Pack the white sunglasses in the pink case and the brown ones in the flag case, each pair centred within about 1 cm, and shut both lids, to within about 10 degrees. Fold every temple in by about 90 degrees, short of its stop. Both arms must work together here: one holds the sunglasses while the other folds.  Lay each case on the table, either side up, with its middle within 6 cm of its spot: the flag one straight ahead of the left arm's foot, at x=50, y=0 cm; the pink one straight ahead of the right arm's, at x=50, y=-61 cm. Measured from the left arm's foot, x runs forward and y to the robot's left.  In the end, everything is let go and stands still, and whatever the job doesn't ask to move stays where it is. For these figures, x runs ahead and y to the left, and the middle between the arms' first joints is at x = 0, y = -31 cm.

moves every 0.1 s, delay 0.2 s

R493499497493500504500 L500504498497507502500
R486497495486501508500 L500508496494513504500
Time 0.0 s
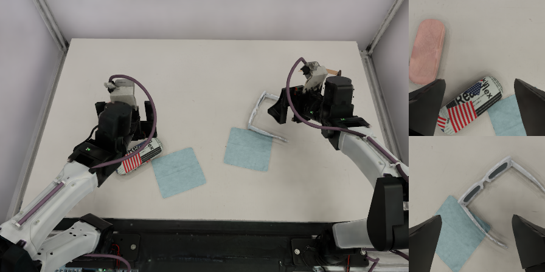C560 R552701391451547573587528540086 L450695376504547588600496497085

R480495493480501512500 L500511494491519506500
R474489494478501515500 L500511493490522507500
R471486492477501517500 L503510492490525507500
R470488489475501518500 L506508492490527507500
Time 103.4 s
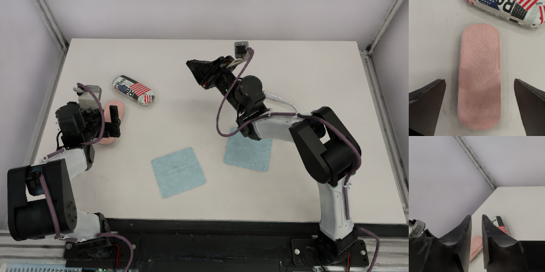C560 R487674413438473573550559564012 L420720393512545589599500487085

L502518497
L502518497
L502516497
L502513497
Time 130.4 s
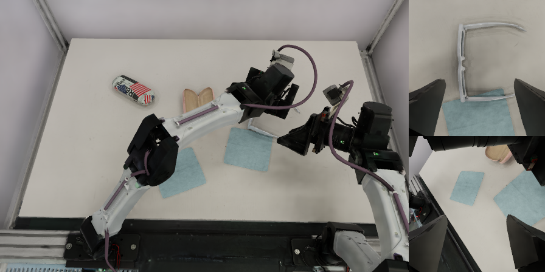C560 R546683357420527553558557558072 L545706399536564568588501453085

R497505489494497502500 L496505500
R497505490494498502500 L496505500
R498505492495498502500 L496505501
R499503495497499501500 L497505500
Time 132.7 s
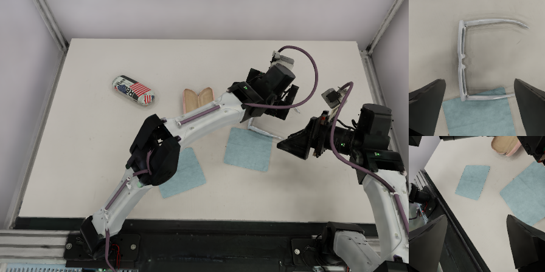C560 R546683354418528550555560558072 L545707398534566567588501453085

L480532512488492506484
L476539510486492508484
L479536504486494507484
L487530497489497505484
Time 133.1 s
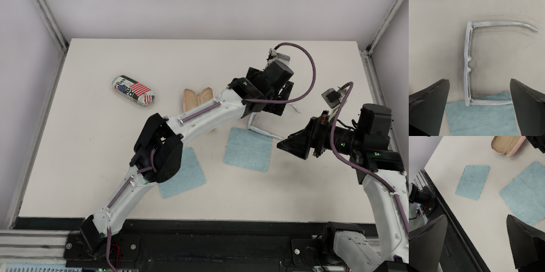C560 R546683354418528550555560558072 L542711403529569566591501459071

L494524492492500503484
L499519491495501501484
L501515493496502500484
L500518493496502500485
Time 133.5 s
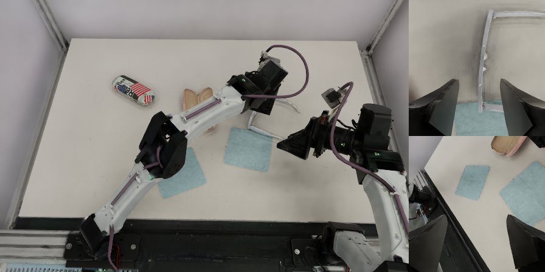C560 R546683354418528550555560558072 L538718405522575562593503464048

L501517494497502500490
L502517495
L502516495
L503515496
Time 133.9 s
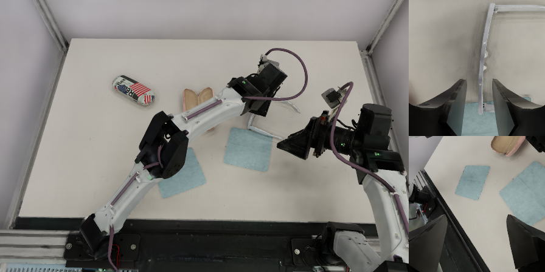C560 R546683354418528550555560558072 L537722404521577561593504463031

L502515496
L502510496
L503507496
L502506496
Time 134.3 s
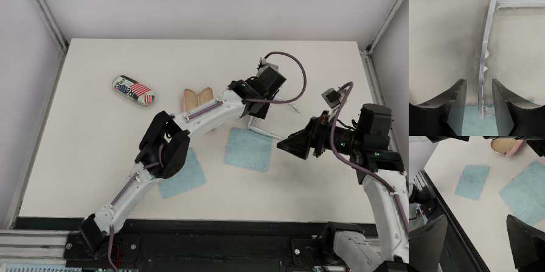C560 R546683354418528550555560558072 L537724404521577560593504463031

L502507495
L501507495
L501506495
L502501497
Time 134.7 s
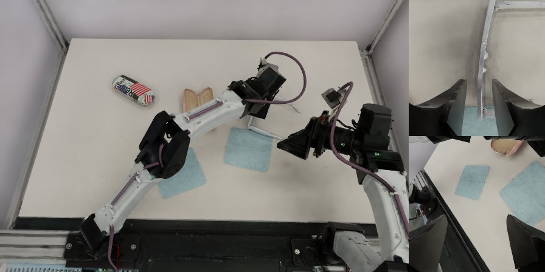C560 R546683354418528550555560558072 L537725404521577561593503463031

L502497499
L502496499
L501496500
L501496500
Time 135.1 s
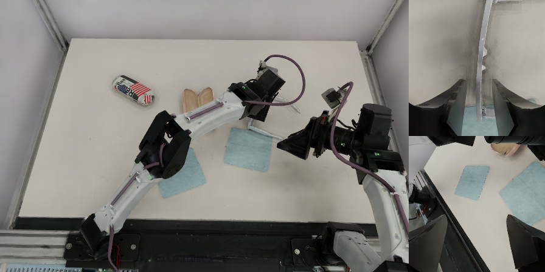C560 R546683354418528550555560558072 L537727403522578559593503462031

L500496500
L500496500
L500496500
L500496500
L500497500
L500497500
L500497500
L500497500
L500497500
L500497500
L500497500
L500497500
L500497500
L500497500
R501498514504496496492 L499497500501500500492
R501496528508492492492 L499496500501500500492
R500492542512488488484 L499497500500500500484
R498488548516485486484 L499499500500500500485
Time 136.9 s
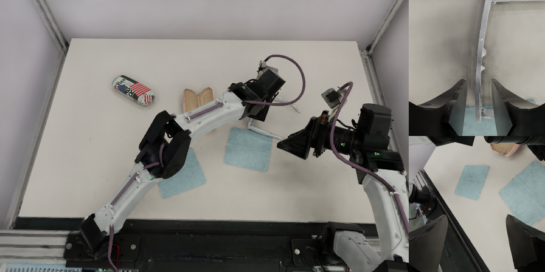C560 R546683354418528550555560558071 L537727403522578559592502462029

R495487546519484485484 L499502500500500500487
R493485543521484484484 L499503500500500500491
R495488529516488488484 L499503500500500500493
R494492529514488488484 L500496501500500500495
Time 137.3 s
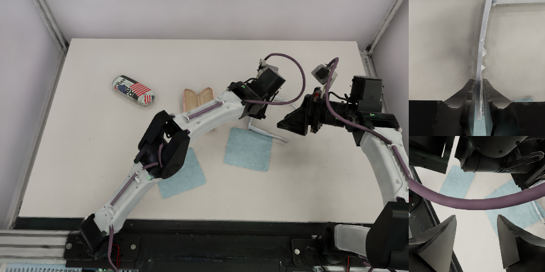C560 R546683370416534542554548569047 L537726403523577559593502462006

R494493530513488488484 L500490501
R494492527512489490484 L499491501
R492493529512489489484 L496476500500501496496
R491496526511489489486 L494464500499501491496
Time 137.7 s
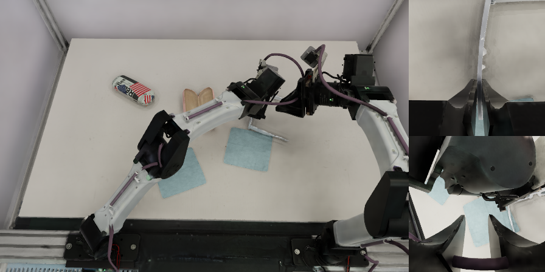C560 R544681381415538537550533580024 L537725403523577559593502462004

R490493527511489490489 L492458500499502488496
R487498531512488489492 L486451502500502483496
R485504531512487487500 L480454502500502481496
R487503524511489489500 L485471502499502484496
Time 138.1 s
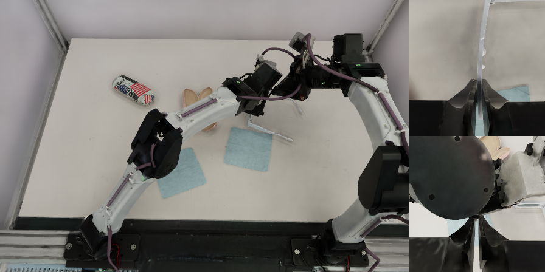C560 R542681391416543533545521587002 L535717401527577558592497461004

R483509522511489489500 L483479503500503483496
R482512517510489490500 L482487503500503483496
R481511519511489490500 L477496499499504484496
R481511518510490491500 L479492504500503484496
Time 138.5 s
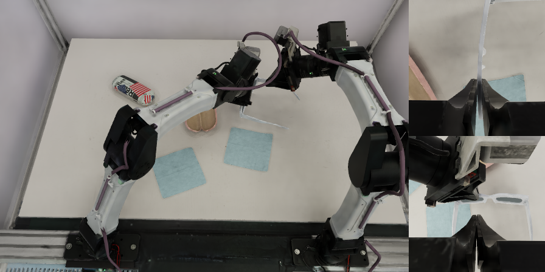C560 R538684399417548529538509592000 L527707401537572558591484461004

R485510514509492492500 L487486508503503484496
R488506511508494494500 L493487508503504486496
R490502510507494495500 L497490506503504488496
R491499510507495496500 L499493505502504490496
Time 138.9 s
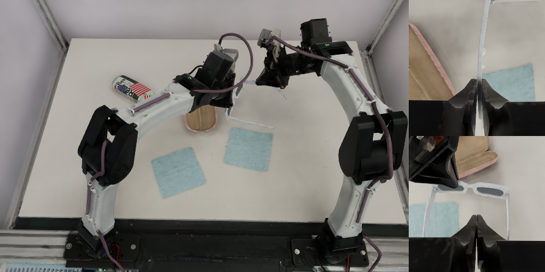C560 R533690404419553525530500595000 L516707400544570557589475462004

R491498510507495497500 L498495505501503492496
R492499507506496497500 L497495504501503492496
R491498507505496498500 L497495505501502493496
R491497508506495498500 L495496504501502493496
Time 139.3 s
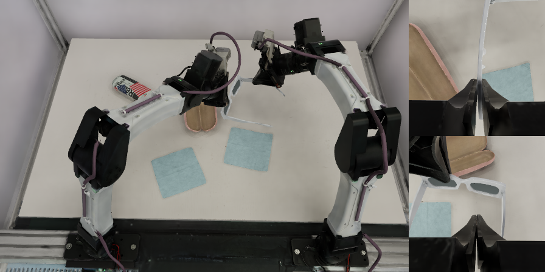C560 R531693406421556525527496596000 L514706400550566556586469460004

R492496508506496498500 L498495505501502494496
R493495506505496499500 L500496504501502495496
R495494503504497499500 L503496504501502495496
R495492503504497500500 L504497504501502496496
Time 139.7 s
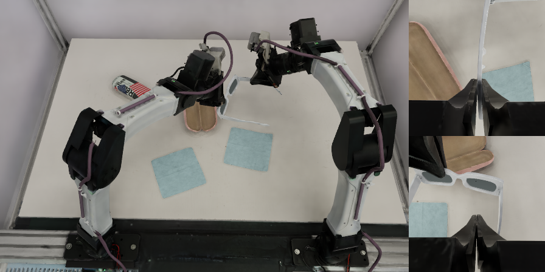C560 R530694408421557524525494597000 L511706400552565556585466460004

R495492503503498500500 L504498503501502496496
R495492503503498500500 L503498504501502497496
R496493502503498500500 L502499504
R498497499 L501500503
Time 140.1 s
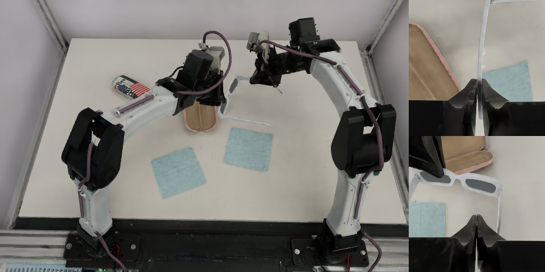C560 R530694408421557525524492597000 L512705401554563556584465459004

R500501498 L501501501
R500501498 L501502500
R500501498 L501503500
L500503500
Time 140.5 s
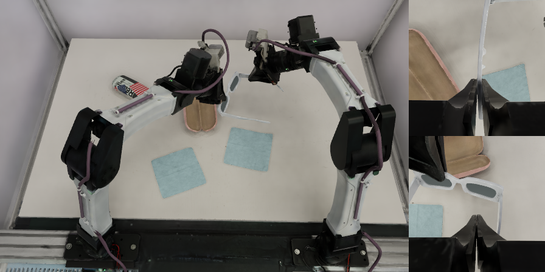C560 R529693409421556525523489597000 L512704402556561556583463458004

L500503500
L500503500
L500503500
L500503500
L500503500
L500503500
L500503500
L500503500
L500503500
L500503500
L500503500
L500503500
L500502500
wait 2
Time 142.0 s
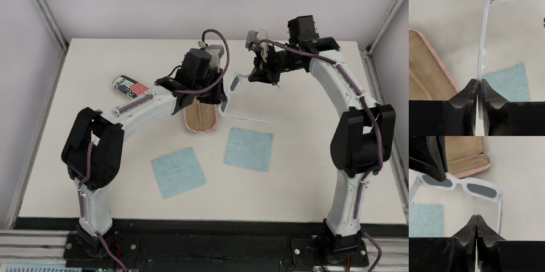C560 R529693409421556525523489597000 L512704401556562556583463458004

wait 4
R506498514
R511496528
R512496530
R515498535
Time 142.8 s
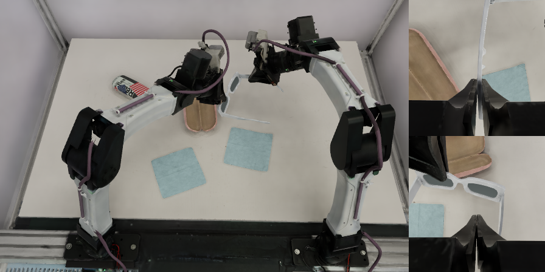C560 R529693409421556524523490597000 L512705401556562556583463458004

R520502532498499501500
R518504532
R516512527499497502500
R513523514497497502500
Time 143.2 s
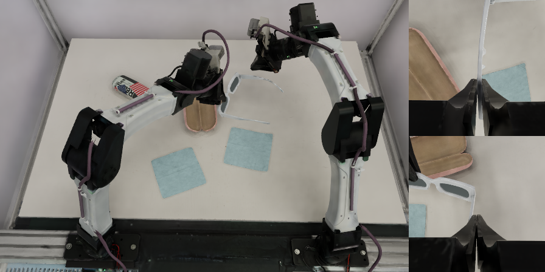C560 R532692421422557526523488597000 L512705401555562555583463458004

R509526510497497502500
R505518490499497502500
R503508475501498503500
R502501461502498503500
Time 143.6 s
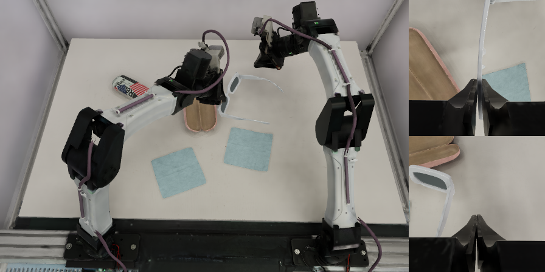C560 R535699426422558523522491597000 L512705401555562555583463458004

R500477472509499503500
R492463481515499504500
R486468480515499504500
R475486476510499504500
